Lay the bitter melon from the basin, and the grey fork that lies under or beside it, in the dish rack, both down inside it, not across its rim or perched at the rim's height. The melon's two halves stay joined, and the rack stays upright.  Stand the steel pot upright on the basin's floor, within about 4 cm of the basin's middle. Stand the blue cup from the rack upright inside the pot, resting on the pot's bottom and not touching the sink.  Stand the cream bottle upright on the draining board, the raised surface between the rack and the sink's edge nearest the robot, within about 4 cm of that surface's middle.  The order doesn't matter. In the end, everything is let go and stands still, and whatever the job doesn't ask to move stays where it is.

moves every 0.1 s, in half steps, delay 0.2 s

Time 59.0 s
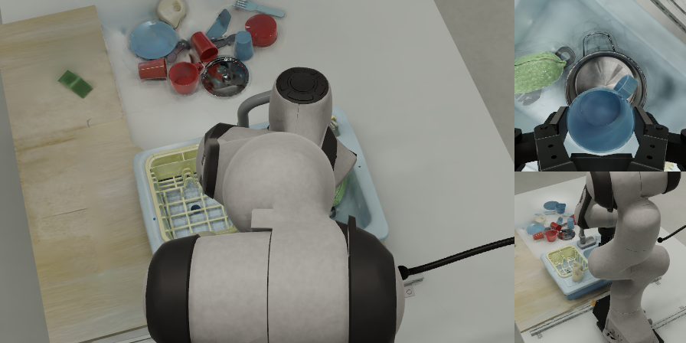C562 R514794392500600500441500419056e503656304

R500542496
R502538498
R502534498
R502530498
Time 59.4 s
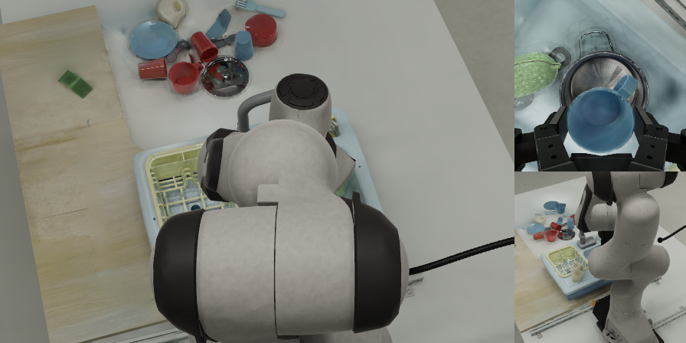C562 R514799392500600499441499419056e505655310

R502528498
R502528498
R502528498
R502522498
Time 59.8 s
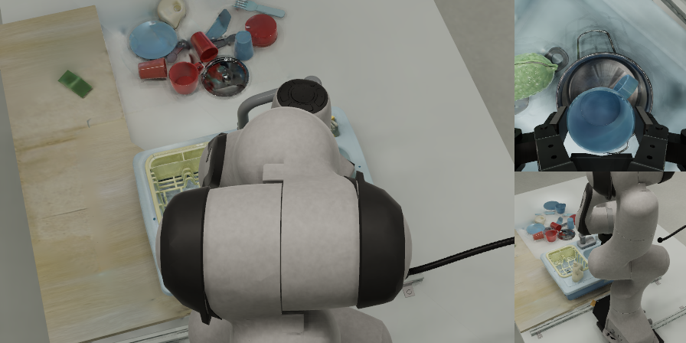C562 R514802392500600499442499419056e506655314

R502518496
R502512496
R500508498
R500506498
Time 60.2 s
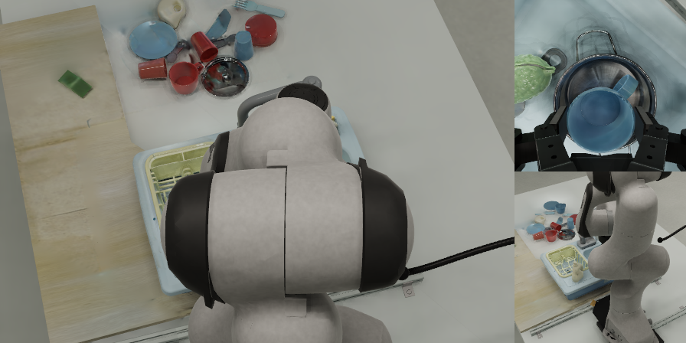C562 R514804392500600498442498419056e506655317

R500504498
R500504498
R500504496
hold
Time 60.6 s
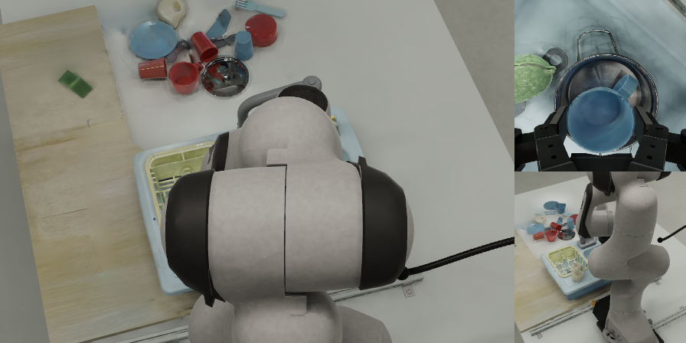C562 R514804392500600500442500419056e506655317

hold
hold
hold
hold
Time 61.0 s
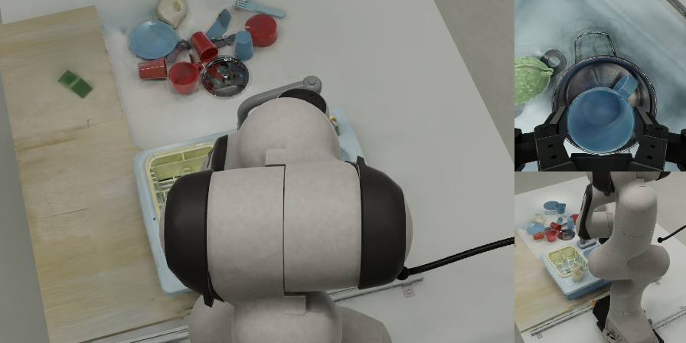C562 R514804391501600500441500419056e506655317

R500500502498500500520
R500500502498500500520
R500500502498500500520
R500500502498500500514
